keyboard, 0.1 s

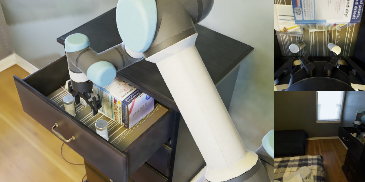R -186 887 880, 0 100 0, 76 0 -65, 85. Camera 818, 0 67 74, 100 0 0

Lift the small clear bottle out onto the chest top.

> a13 f1 w13
